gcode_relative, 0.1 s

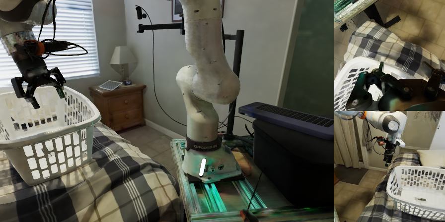R 505 0 315, -30 7 -95, 50 86 -10, 86. Camera 188 656 513, -9 -94 -34, -100 9 0

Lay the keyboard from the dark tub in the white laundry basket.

G91 G1 X-18.3 Y30.4 Z-0.5 A-0.2 B1.9 C2.0 S85.6
